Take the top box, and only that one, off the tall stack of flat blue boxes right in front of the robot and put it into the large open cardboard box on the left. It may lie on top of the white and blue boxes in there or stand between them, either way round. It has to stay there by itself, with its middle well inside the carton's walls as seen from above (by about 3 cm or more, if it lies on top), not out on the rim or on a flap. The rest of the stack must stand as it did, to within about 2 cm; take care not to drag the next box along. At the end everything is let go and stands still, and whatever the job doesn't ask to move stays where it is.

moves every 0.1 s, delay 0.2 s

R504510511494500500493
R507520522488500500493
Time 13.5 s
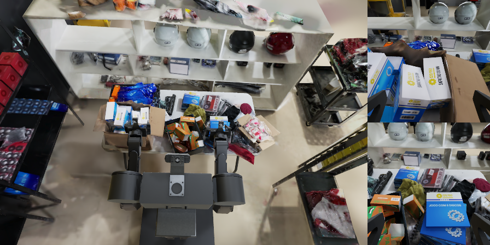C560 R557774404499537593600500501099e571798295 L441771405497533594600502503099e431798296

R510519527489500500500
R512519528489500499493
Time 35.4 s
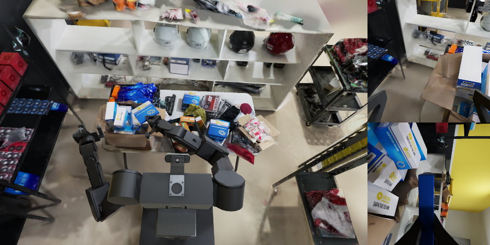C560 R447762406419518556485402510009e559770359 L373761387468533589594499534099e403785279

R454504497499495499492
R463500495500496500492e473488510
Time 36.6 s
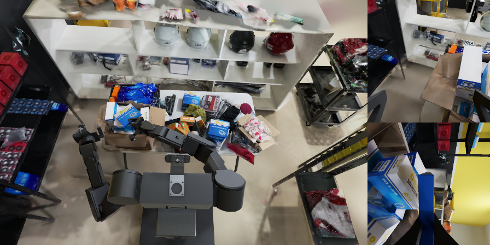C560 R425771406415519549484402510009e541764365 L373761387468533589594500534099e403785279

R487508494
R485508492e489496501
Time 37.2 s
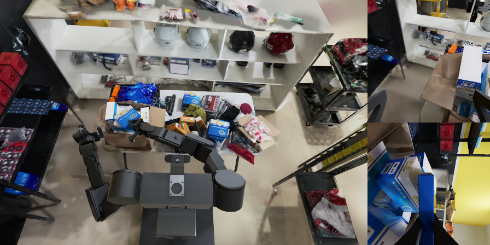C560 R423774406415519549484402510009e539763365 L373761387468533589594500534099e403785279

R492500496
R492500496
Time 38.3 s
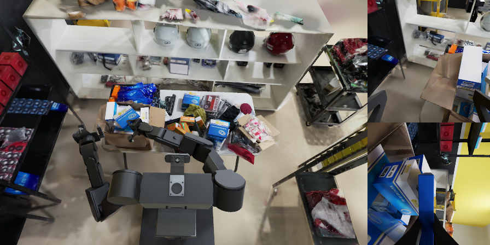C560 R421774406415519548484402510009e538762365 L373761387468533589594500534099e403785279

R500506500500500499540
R501507501500500499540
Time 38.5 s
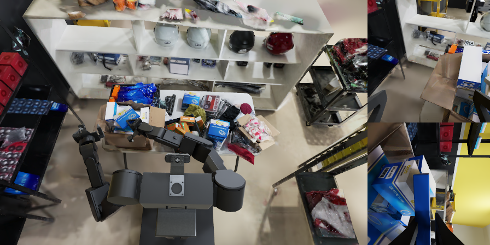C560 R421774406414519548484402510037e538762365 L373761387468533589594500534099e403785279

R502506501500500500540
R503505500499501499536
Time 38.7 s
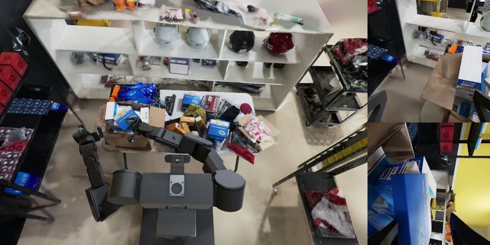C560 R421775406414519548484402510064e537762365 L373761387468533589594500534099e403785279

R503506500499501499519e503495504
R503504499499500500507e504494505
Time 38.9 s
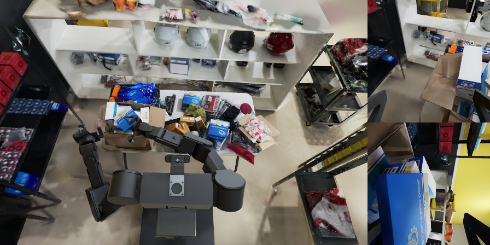C560 R421775406414519548484402510093e537762365 L373761387468533589594500534099e403785279

R511504497
R520503497
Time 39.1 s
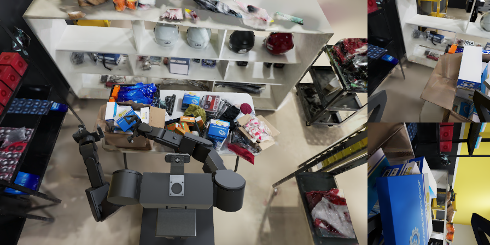C560 R420775404414519547484402510099e537761366 L373761387468533589594500534099e403785279

R528500492
R533502492
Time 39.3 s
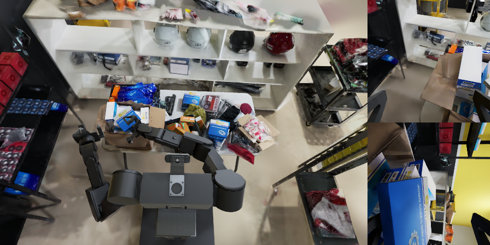C560 R421773403413517547485402510100e539761366 L373761387468533589594500534099e403785279

R535494488
R534486484
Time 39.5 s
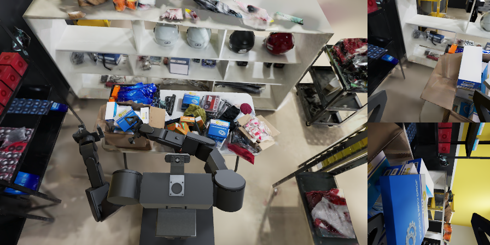C560 R426772402414518548484402509100e544761367 L373761387468533589594500534099e403785279

R533474482
R532467485
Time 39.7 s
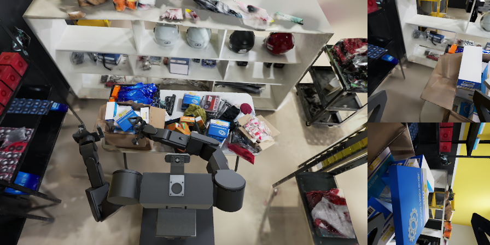C560 R431770399414520547483402510100e549762367 L373761387468533589594500534099e403785279

R522477492
R513488500e513493504
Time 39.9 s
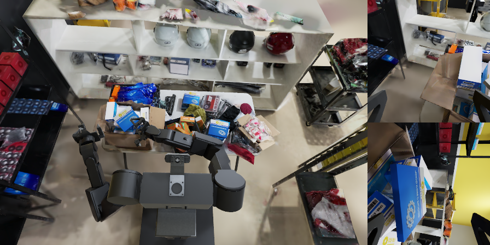C560 R436765395414521547483402512100e553761367 L373761387468533589594500534099e403785279

R508502504e508495503
R509505506
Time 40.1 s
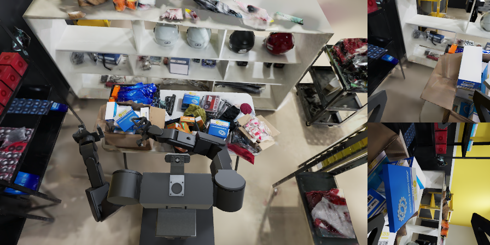C560 R437760394413518547485402510100e555760368 L373761387468533589594500534099e403785279

R509507506
R510508506
